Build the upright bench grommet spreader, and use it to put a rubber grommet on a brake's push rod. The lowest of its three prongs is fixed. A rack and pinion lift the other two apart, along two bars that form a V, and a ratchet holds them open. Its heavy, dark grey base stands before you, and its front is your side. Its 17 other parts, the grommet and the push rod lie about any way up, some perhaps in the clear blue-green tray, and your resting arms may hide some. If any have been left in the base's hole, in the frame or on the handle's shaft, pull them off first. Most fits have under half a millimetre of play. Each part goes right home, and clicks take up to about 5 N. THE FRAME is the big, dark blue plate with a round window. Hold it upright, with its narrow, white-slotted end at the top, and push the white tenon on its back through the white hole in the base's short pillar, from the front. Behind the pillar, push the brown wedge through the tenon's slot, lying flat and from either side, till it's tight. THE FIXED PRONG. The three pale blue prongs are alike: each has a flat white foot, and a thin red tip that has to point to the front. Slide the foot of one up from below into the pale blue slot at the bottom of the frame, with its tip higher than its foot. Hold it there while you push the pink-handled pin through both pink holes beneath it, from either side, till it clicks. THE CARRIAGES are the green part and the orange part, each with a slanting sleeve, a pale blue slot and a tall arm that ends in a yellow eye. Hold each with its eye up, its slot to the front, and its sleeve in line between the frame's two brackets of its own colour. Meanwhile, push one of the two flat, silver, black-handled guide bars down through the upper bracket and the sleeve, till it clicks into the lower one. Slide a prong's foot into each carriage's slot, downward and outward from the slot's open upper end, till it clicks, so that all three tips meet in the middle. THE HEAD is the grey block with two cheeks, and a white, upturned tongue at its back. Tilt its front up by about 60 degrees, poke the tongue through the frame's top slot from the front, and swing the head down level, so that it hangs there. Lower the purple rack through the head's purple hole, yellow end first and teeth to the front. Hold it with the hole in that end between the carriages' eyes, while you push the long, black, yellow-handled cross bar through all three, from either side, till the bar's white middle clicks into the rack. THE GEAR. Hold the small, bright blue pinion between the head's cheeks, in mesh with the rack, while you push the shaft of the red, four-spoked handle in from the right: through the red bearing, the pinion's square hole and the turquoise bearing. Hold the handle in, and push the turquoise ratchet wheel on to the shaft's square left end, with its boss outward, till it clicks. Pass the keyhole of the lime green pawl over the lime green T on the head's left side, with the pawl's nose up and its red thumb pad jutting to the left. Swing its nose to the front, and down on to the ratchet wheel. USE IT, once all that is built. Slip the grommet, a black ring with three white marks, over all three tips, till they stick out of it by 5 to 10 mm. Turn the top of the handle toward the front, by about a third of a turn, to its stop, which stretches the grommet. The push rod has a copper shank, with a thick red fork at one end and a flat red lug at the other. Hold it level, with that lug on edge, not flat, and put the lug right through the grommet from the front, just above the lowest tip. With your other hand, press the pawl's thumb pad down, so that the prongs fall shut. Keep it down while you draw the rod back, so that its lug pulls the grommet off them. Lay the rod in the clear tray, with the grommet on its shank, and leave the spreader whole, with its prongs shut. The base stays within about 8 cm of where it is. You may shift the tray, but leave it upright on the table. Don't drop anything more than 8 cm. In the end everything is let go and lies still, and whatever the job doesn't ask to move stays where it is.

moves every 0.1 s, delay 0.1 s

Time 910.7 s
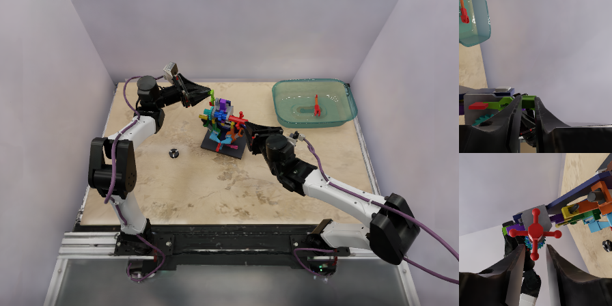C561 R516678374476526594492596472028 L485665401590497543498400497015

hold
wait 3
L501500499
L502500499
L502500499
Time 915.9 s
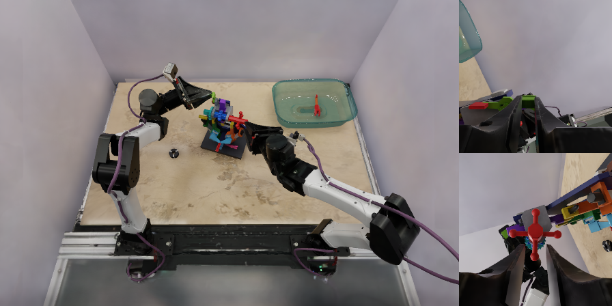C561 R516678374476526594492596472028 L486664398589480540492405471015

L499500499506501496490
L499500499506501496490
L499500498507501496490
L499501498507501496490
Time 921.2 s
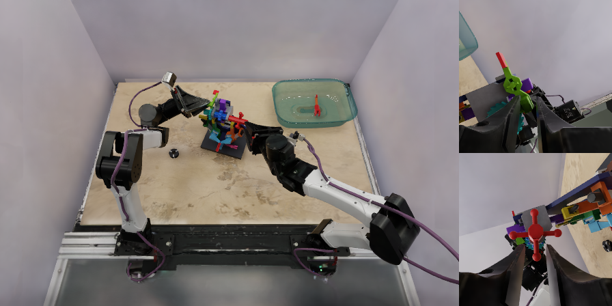C561 R516678374476526594492596472028 L484669393589472536487409462019

L499496501
L499497501
L500498500
hold
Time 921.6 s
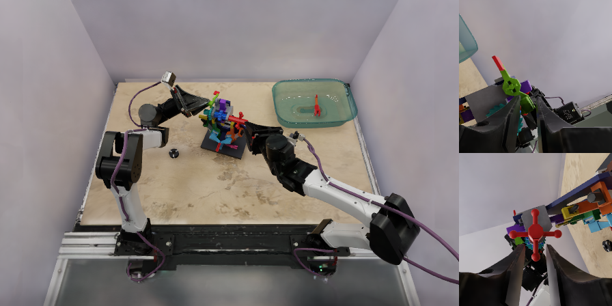C561 R516678374476526594492596472028 L484668393588471537487409461019

hold
hold
L496500498
L493502497
L490503495
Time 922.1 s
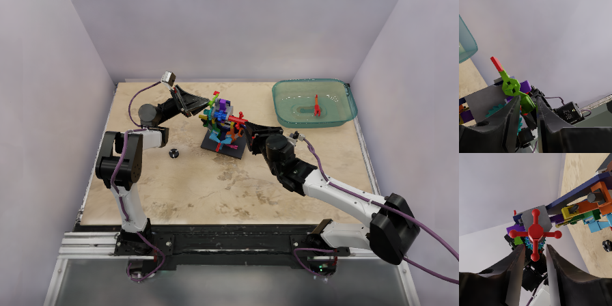C561 R516678374476526594492596472028 L484668393588471537487409460019

L489505494
L489506494
L491507493
L492507492499503501500
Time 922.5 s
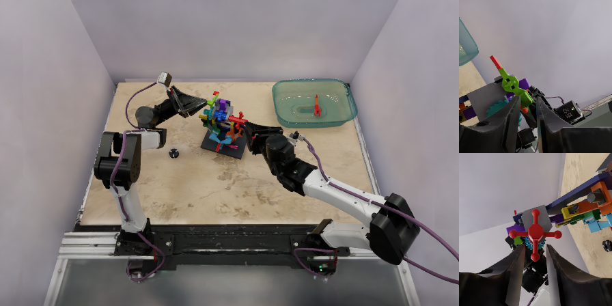C561 R516678374476526594492596472028 L481668393587470538487410459019

L492508491499503502500
L494507492500503502500
L496505492500503502500
L499504492500504501500
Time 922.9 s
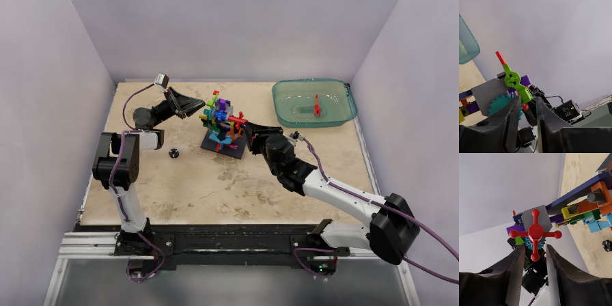C561 R516678374476526594492596472028 L479669393587470539487409460019

L500505493500504501500
L500505493500504501500
L500505493500503501500
L499504494
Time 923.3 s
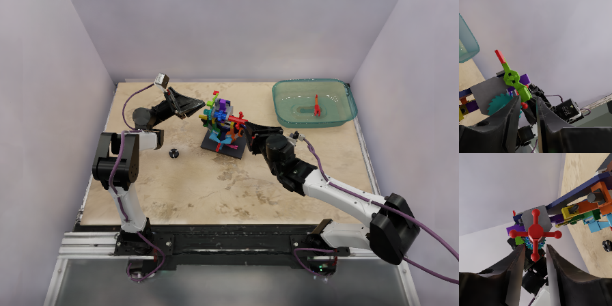C561 R516678374476526594492596472028 L479669392588471538487409461019

L499503496
L499500497
L499498498503501500500
L500498498503500499500
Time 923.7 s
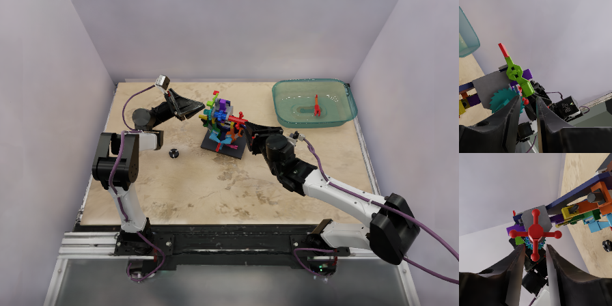C561 R516678374476526594492596472028 L479670391589473537487408463019

L500498499503500499500
L500498499503500499500
L500497499503500499500
L500498499503500499500
L500497499503500499500
L500497499503500499500
L500497499
R503496495 L497500500499500500500
R505491491500499499500 L493503502495500500500
R511482497501496496500 L487506502488499500500
